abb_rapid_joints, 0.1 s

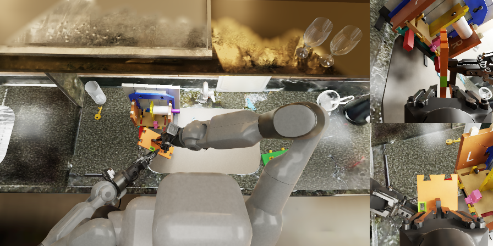R joints 66 72 -107 123 119 -12 5, 342 112 136, 13 55 -83, 96 -28 -3, 10. L joints -65 35 146 -134 -89 6 3, 307 111 107, 71 -63 -31, -13 -55 82, 26. Camera 50 -5 1217, 33 -1 -94, 1 -100 1
T_ROB_R: MoveAbsJ [65.8,71.9,-107.1,122.6,119.0,-11.5,5.4], vmax, fine, tool0;
T_ROB_R: g_MoveTo 10.0;
T_ROB_L: MoveAbsJ [-65.1,34.8,146.0,-134.2,-89.0,5.8,2.7], vmax, fine, tool0;
T_ROB_L: g_MoveTo 26.0;

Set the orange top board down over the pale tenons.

T_ROB_R: g_MoveTo 0.0;
T_ROB_L: MoveAbsJ [-67.1,34.7,147.7,-133.8,-88.9,5.9,1.8], vmax, fine, tool0;
T_ROB_L: g_MoveTo 25.1;
